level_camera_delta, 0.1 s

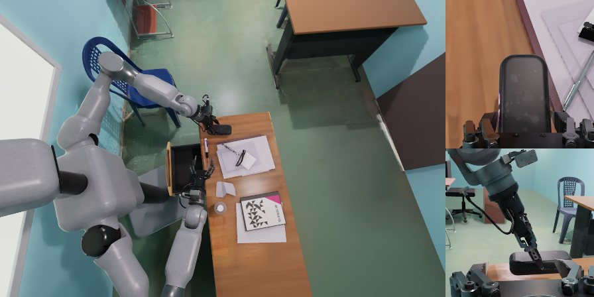R -92 911 232, 8 25 97, 100 -8 -6, 80. L -20 1019 433, 49 87 -3, -4 -1 -100, 63. Camera 1364, 1 96 29, 100 -1 0

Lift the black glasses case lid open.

R474530547503491497499 L461490511503535496486
